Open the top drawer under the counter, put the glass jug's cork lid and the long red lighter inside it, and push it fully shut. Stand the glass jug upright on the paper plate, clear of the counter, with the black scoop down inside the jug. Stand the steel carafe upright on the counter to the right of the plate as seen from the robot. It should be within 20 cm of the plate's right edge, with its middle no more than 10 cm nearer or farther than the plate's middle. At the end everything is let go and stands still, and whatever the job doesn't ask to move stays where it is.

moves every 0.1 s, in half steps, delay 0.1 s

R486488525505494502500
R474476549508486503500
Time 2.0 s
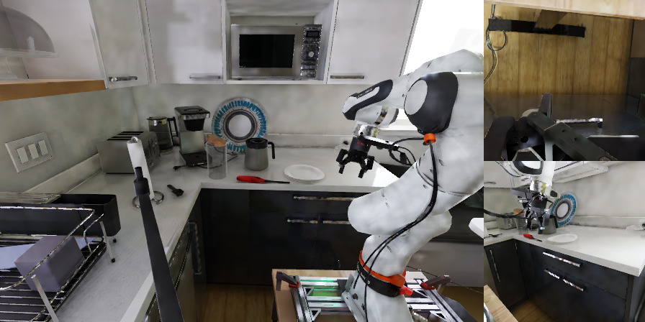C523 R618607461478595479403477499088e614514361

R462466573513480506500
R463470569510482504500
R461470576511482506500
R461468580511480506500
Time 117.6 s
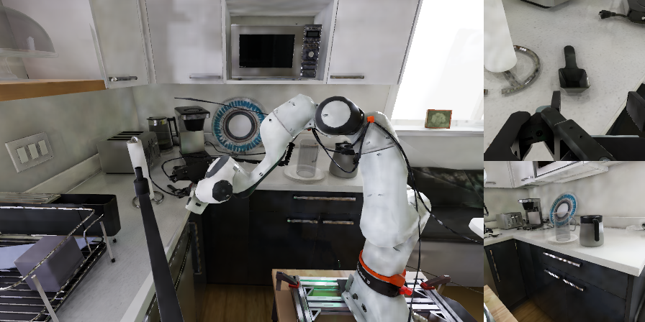C523 R438624465445541573579498561070e570533414

R479518506495498504500
R480518510495498504500
R482518509494498502500
R482518509494500502500
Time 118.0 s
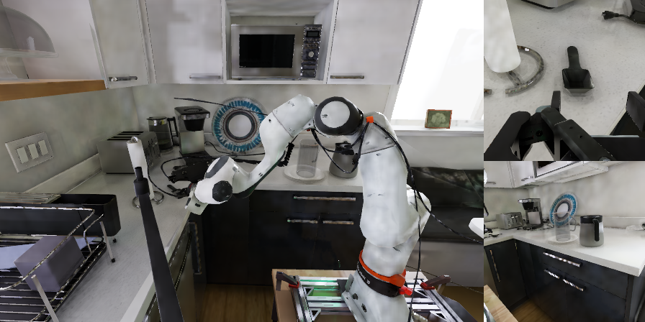C523 R437624464444540572579498562070e570533415

R485516510
R488514509
R493508505
hold
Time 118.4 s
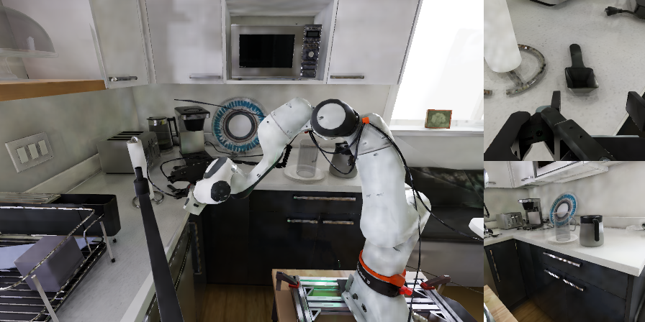C523 R435626466444542571579500562070e569535416

hold
R501494497
R503494497
R504496499
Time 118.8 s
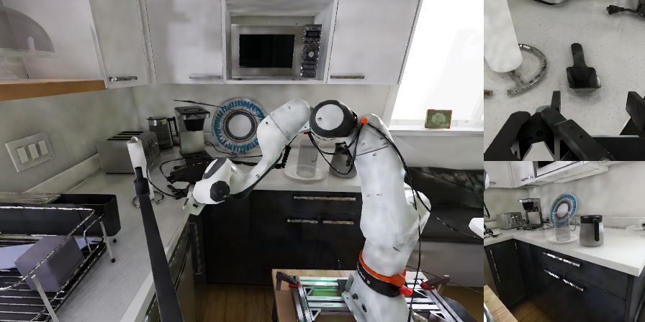C523 R435627466443542571578501562070e568536417

R504496500
R507496501
R504496500
R504496500
R504496500
R504496499
R504496499
R506498498
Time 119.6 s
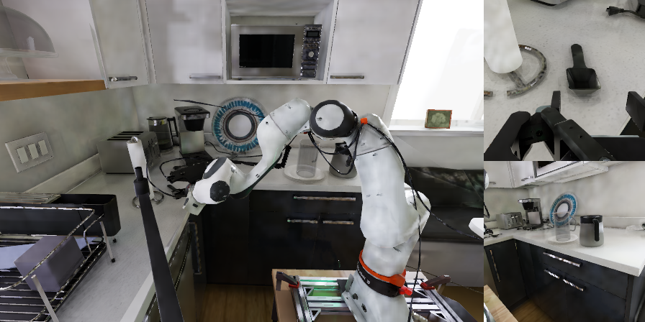C523 R435626466443541571578500562070e568536416

R506500498
R506502498
R506504498
R504502499
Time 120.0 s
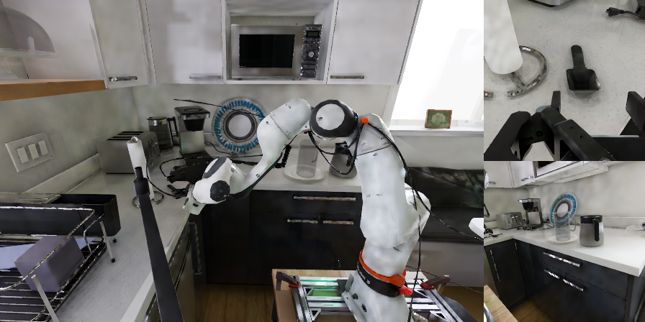C523 R435626466443541571578500562070e568536416

hold
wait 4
R486518514
R472532526
R460542535
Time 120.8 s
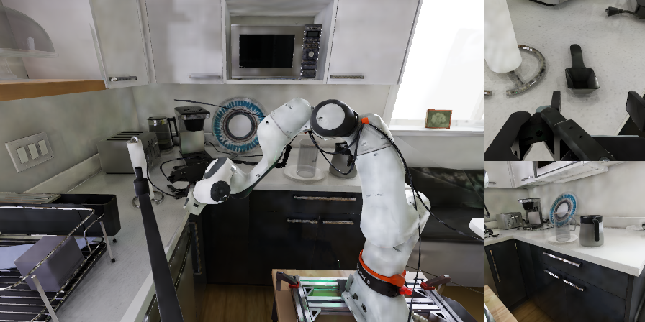C523 R435627466444541572579500562070e568536416

R449550540
R445550539
R444548538
R449540533
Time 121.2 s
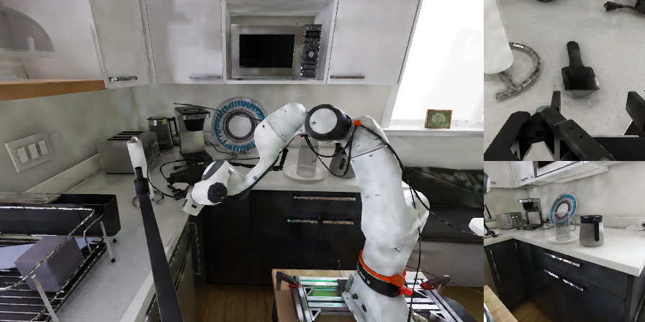C523 R433631470445542572580501560070e565540419

R454534529502494499500
R458528525502494499500
R463524521502494499500
R467520515504494499500
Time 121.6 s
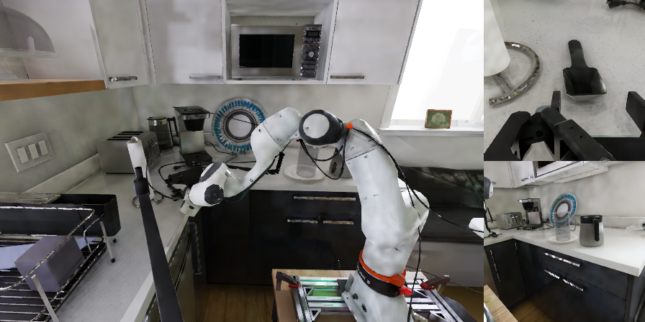C523 R430634474445542572580502560070e563544421

R470518512504494499500
R473516509503494497500
R476516510503494497500
R478514509501494497460
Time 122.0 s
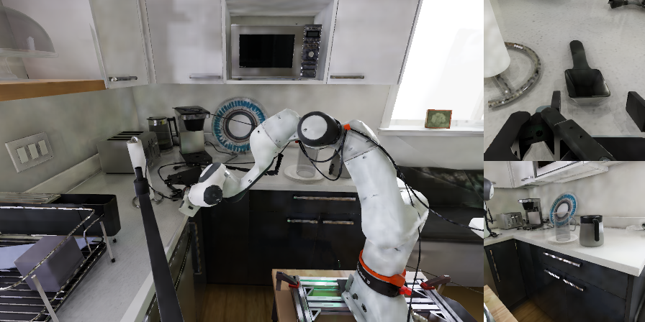C523 R429635474444541572580502560070e562546422

R478514509501494497460
R482514509502496499460
R488512507502498499460
R493508503500498500460
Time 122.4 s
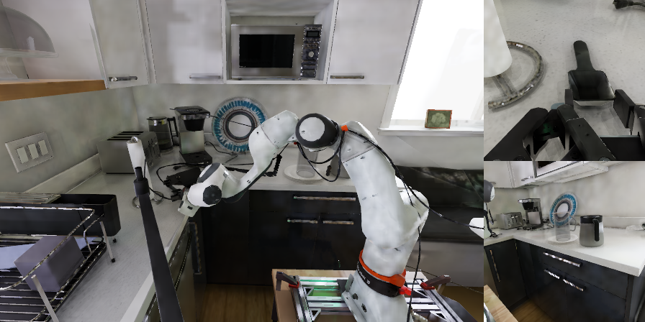C523 R426636476443541571578500562046e561547423

R497506499499500498460
R500506496497500499460
R502506495497500499460
R504506494
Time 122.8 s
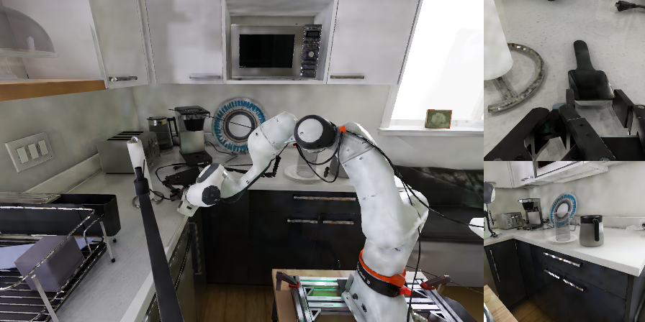C523 R425636476443541571578500563045e560549423

R504506494
R504506494
R504506494
R505482496
R506460498
R506436500
R508414503
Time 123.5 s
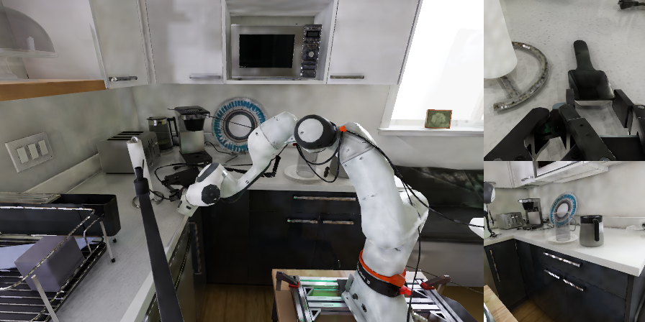C523 R425635475443542570578501563045e561548423

R510396509
R511386511
R513408510505502502490
R514434509505502502490
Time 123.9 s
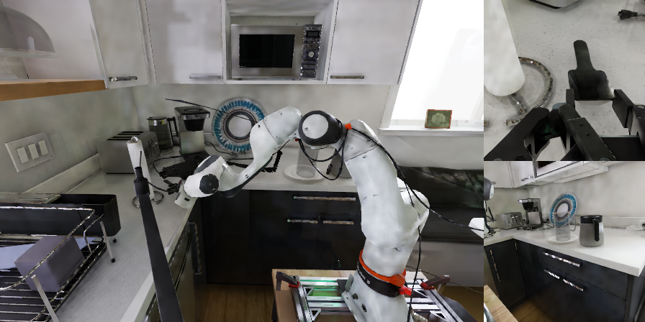C523 R424626474442543569577501563045e563545422

R516458509
R518472508
R518476508
R518474508
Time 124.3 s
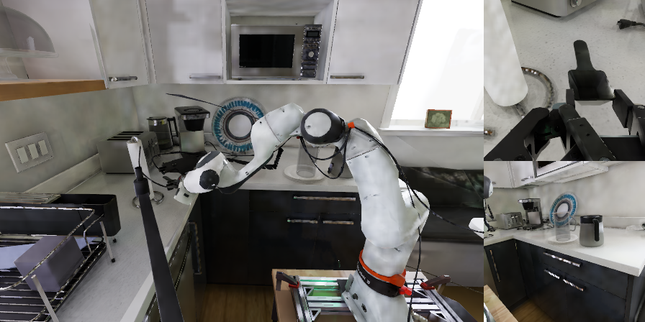C523 R424622475442542569577502564045e564543421

R517476506
R515480505
R510486503
R506494500
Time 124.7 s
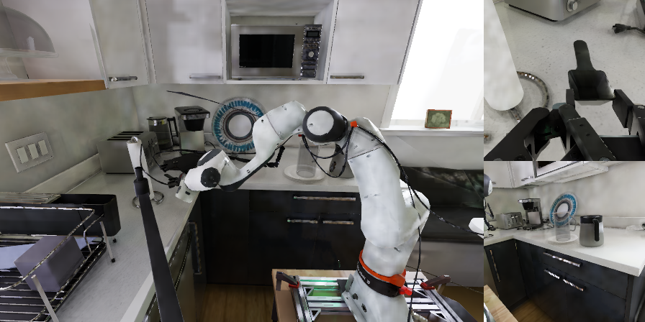C523 R425619476442542570578501563045e565541420

hold
hold
R497504503
R497502503
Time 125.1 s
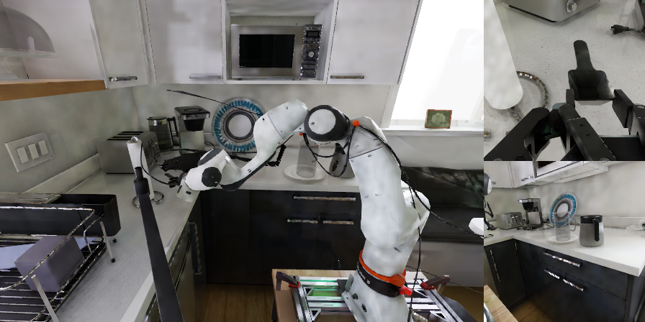C523 R426619475443542570578500563045e566540419

R497502503
R497502503
R496502501
R496502501
R496502501
R496502500
R496502500
R496502500
R496502500
R496502500
R496502500
R496500501
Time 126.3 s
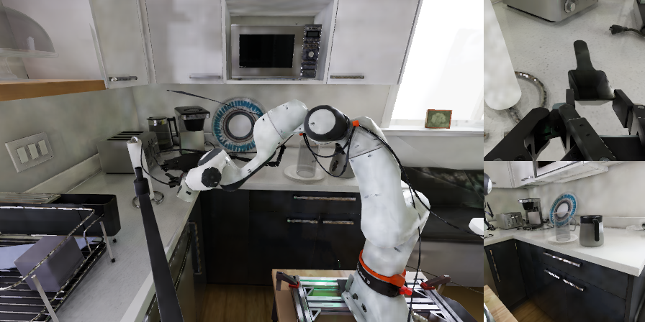C523 R426619475443541571578500563045e565540420

R496500501
R496498501
R496498501
hold
hold
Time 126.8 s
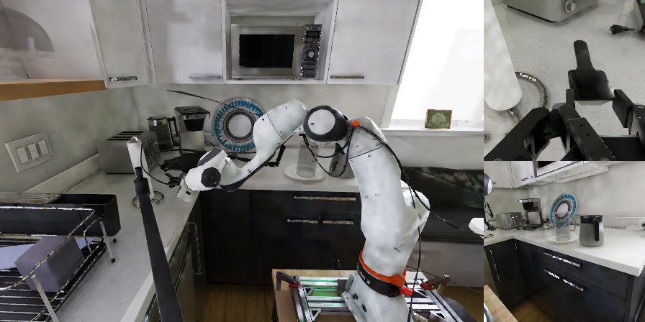C523 R426619476443541571578501563045e565540420

hold
hold
R531468518491512506490
R564436537485522510490
R594406551477532513490
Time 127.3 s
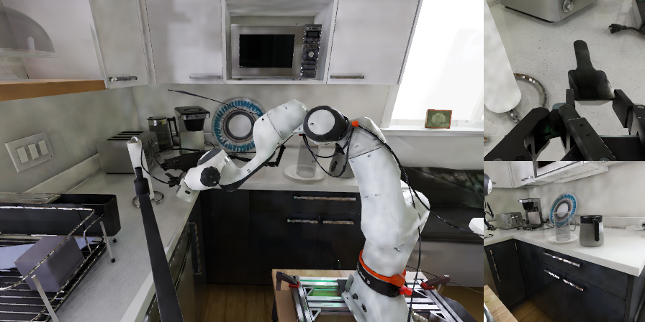C523 R427618477444542572580503560045e566540419

R615384555476534516490
R629380548476534516490
R634386539475532514490
R637392536475532512490
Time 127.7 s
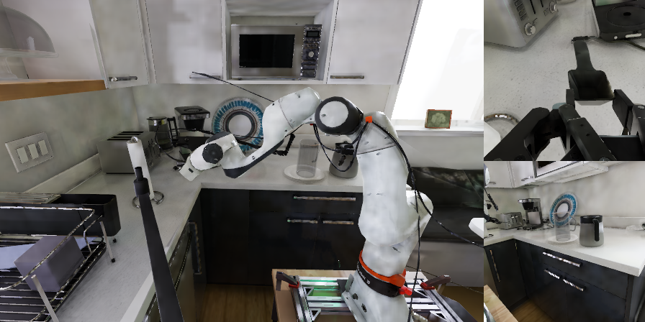C523 R439602488455547576589519541045e574532416

R636398534475532512490
R634400533475532512490
R632402533475530512490
R630404534475530512490
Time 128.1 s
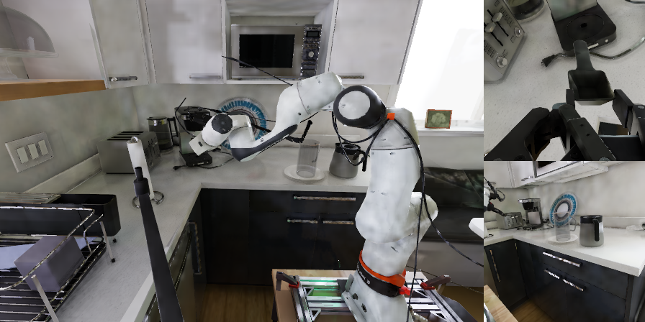C523 R456586497465555576592533519045e584523408

R630406534477530512490
R633412535477532512490
R636418534475534512490
R628436529478532509490
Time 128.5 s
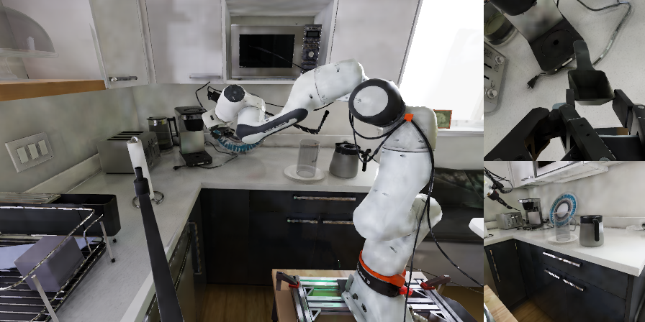C523 R472570505473563573590544496045e591518400

R617450524481528506490
R607460520483524505490
R577476510487516501490
R575478511487516501490
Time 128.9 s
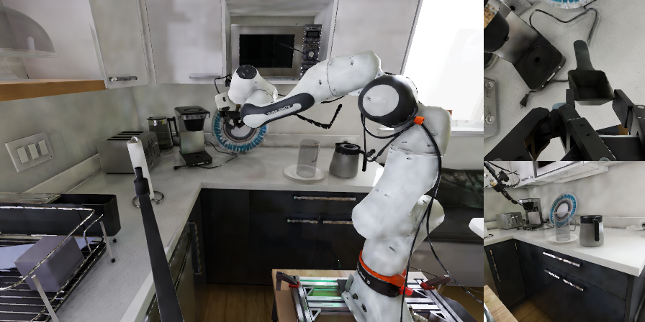C523 R488561511479569569584549476045e595515394

R581478513486518501490
R590472520482522503490
R598466525483522505490
R598466525481524506490
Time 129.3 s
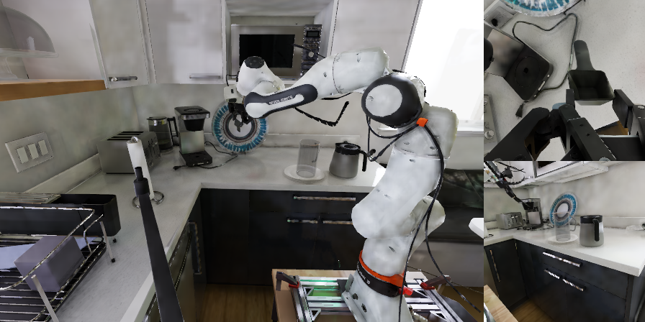C523 R498557514483574565578550462045e597514392

R595470522481522506490
R597474522481522506490
R597478522481522507490
R594482520481522507490
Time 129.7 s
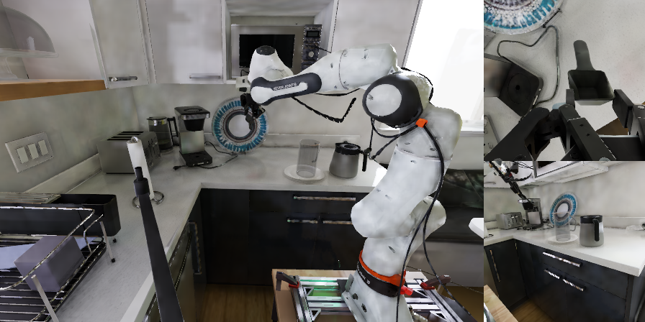C523 R512552519487580559568550447045e599514391

R596486520481522507490
R597488517480522508490
R595488516480522508490
R597490517480522508490
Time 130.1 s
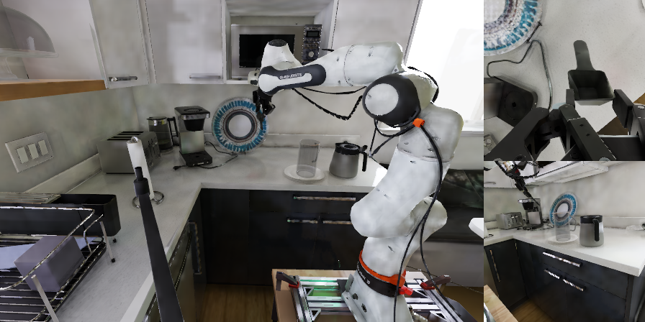C523 R525550523489585552556548433045e600514391

R597492517480524508490
R595496516480524508490
R593500517480524510490
R592502519478524511490
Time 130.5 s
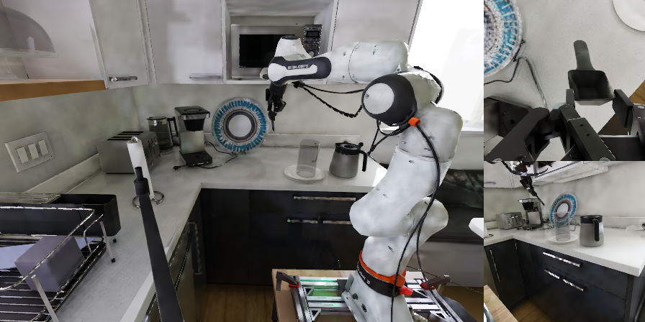C523 R540549525491589544544544421045e602514392

R590504520478524511490
R591506524478526511490
R590506526477526513490
R588506525479526513490
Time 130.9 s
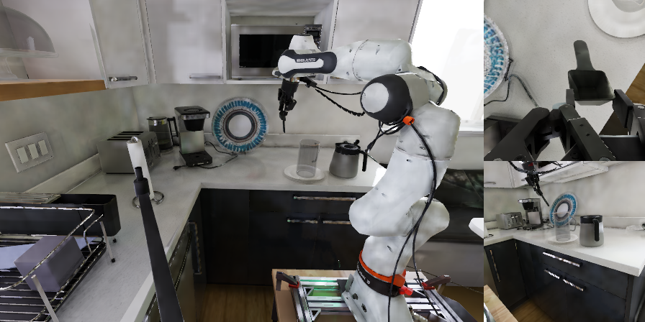C523 R554549528491593536530537412045e604514395

R588506527477526513490
R588506527479526513490
R583504525479524513490
R562504520485518510490
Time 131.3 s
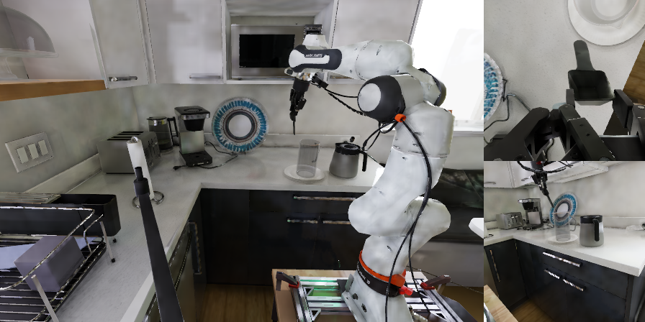C523 R568550531489595528515529405045e605515400

R551502519486516508490
R543502515488514507490
R540502514490512506490
R539502512490510506490
